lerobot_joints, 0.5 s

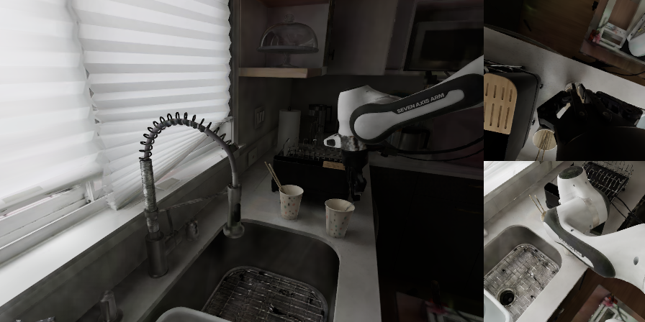R joints 10 -22 -46 -134 -25 112 -44, 323 -303 145, -15 -8 -99, -37 93 -2, 11. Camera 329 533 540, 41 -85 -35, -90 -43 1
{"j1.pos": 10.4, "j2.pos": -22.4, "j3.pos": -45.5, "j4.pos": -134.1, "j5.pos": -25.1, "j6.pos": 112.1, "j7.pos": -43.5, "grip.pos": 13}

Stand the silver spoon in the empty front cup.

{"j1.pos": 10.5, "j2.pos": -22.9, "j3.pos": -45.4, "j4.pos": -134.5, "j5.pos": -25.4, "j6.pos": 112.3, "j7.pos": -43.5, "grip.pos": 0}
